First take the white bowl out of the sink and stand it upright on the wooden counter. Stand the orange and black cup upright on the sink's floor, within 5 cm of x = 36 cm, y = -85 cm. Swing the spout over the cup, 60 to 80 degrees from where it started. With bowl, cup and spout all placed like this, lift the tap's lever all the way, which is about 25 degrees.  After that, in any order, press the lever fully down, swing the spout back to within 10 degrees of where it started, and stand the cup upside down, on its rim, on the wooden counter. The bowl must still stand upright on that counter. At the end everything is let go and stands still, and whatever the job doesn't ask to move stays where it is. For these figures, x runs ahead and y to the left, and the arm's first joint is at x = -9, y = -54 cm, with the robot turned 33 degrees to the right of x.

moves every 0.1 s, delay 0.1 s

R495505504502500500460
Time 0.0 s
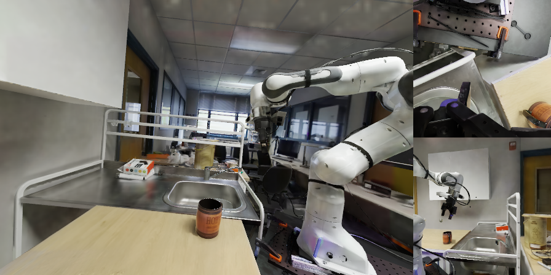C503 R569524419510595471459477412088e660455370

R491511508503500500460
R477526520508501499460
R466539530512502498467
R455552539515503497476
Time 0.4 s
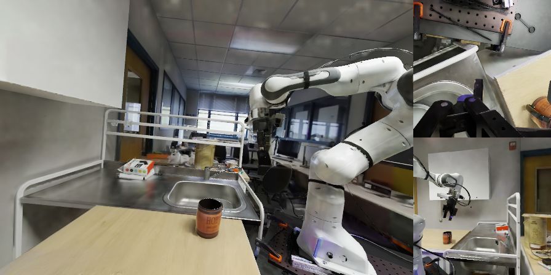C503 R566527421508596475459480411061e657453371

R449560544517503495486
R446564548518504495495
R445565549518504495500
R445566550518504495500
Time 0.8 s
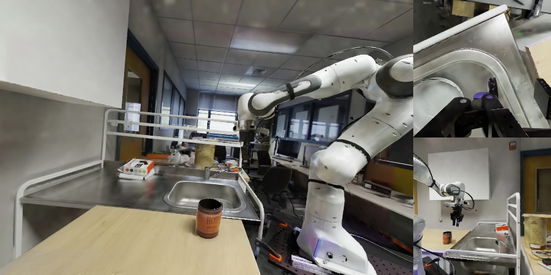C503 R551544433508599492456496410042e644446377

R446567549517504495500
R447570547516504496500
R447572546514504496500
R450575542512504497500
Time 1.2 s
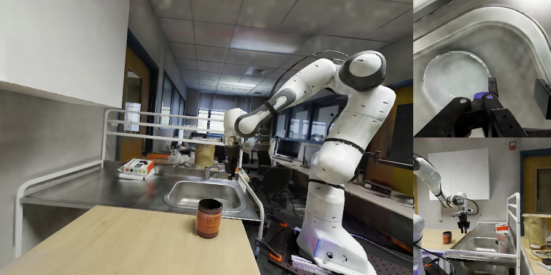C503 R536565447511599512454516413042e619442390

R453578539510503498500
R457582534507503498500
R462585530506503499500
R468582525504503499500
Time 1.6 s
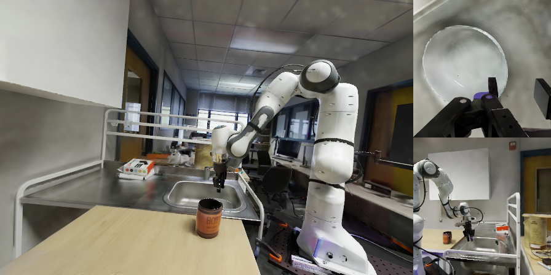C503 R527584455513597521453524415042e599444403

R474578521502502500500
R480561517
R483545514
R486525510
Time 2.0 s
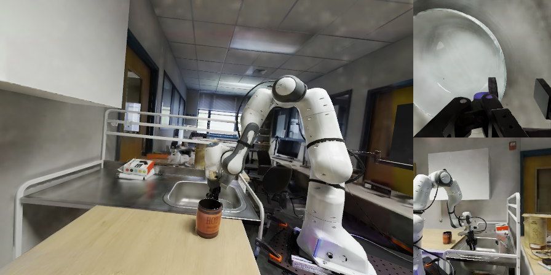C503 R522607460514597521452525416042e582454416

R488511508
R490503506
R492500506
R494500505
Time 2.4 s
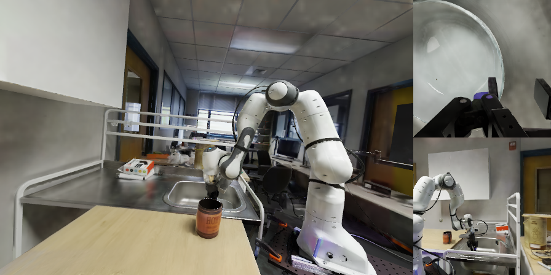C503 R520610460513597521452525416042e578457419

R496501505
R496501504
R497502502
R498502501
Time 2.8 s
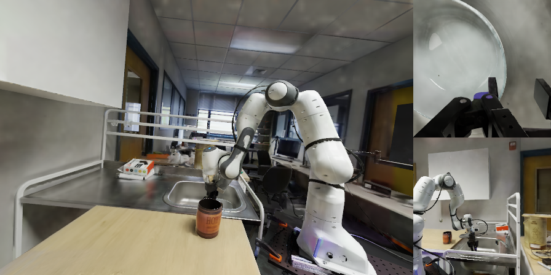C503 R519610462513597523452526417042e578457419

hold
hold
hold
hold
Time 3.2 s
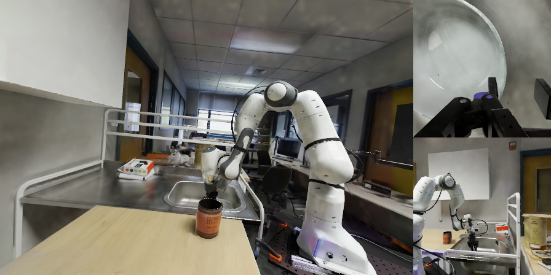C503 R519610462513596523452526417042e577458419

hold
R505507504500500498500
R509514508500500497500
R511526511500500497500
R510535512
R506533510
R503528507
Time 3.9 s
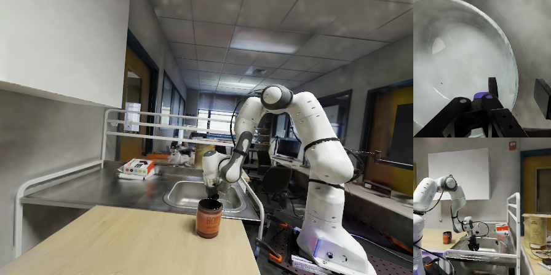C503 R522616465516596523452528417042e574461421

R500519504
R498512503
R498505501501500500460
R498502501501500500460
